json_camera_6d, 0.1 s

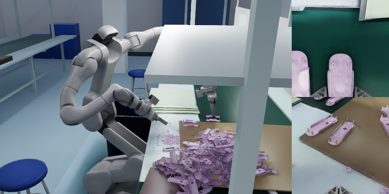R 118 158 1739, 67 48 56, 48 30 -83, 0. L 468 124 1994, 19 93 32, 12 -34 93, 29. Base. Camera 809, 0 -94 -34
{"right": {"position": [0.118, 0.158, 1.739], "rotation": [0.565, -0.825, 0.023, 0.476, 0.303, -0.825], "gripper": 0.000}, "left": {"position": [0.468, 0.124, 1.994], "rotation": [-0.975, 0.138, 0.174, 0.118, -0.341, 0.933], "gripper": 0.029}, "base": [0.000, 0.000, 0.000]}

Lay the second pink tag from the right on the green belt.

{"right": {"position": [0.118, 0.158, 1.739], "rotation": [0.564, -0.825, 0.024, 0.476, 0.302, -0.826], "gripper": 0.000}, "left": {"position": [0.467, 0.127, 1.996], "rotation": [-0.976, 0.134, 0.173, 0.119, -0.341, 0.933], "gripper": 0.027}, "base": [0.000, 0.000, 0.000]}
